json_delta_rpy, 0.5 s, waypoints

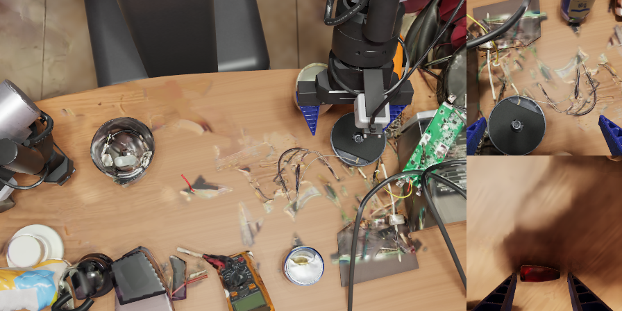R 244 -262 17, 0 0 -100, -84 -54 0, 48. L 324 225 160, 54 -10 -83, -18 -98 0, 103. Camera 516 4 1047, -21 4 -98, 20 98 0

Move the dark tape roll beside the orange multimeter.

{"right": {"position": {"x": 0.8, "y": -0.5, "z": 37.2}, "rotation": {"roll": 0.0, "pitch": -0.5, "yaw": -29.5}, "grip": 0.47}, "left": {"position": {"x": -85.9, "y": 6.2, "z": -34.9}, "rotation": {"roll": -1.0, "pitch": -4.1, "yaw": -8.1}}}
